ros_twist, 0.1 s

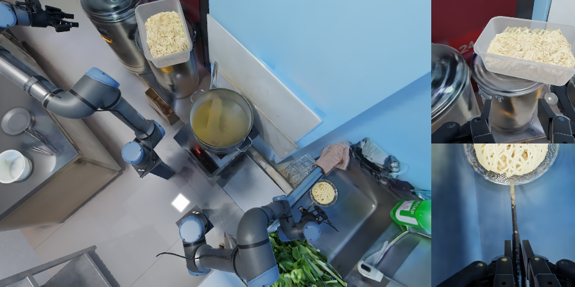R 551 -626 132, 39 -2 -92, -4 -100 0, 13. L 199 826 656, 81 -11 -58, -14 -99 0, 50. Camera 182 -223 1510, 16 19 -97, 77 -64 0

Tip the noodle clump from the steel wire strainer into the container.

right_twist: {linear: {x: 0.009, y: 0.002, z: 0.059}, angular: {x: -0.01, y: -0.15, z: -0.02}}
right_gripper: {position: 0.000}
left_twist: {linear: {x: 0.000, y: 0.000, z: 0.000}, angular: {x: 0.00, y: 0.00, z: 0.00}}
left_gripper: {position: 0.050}
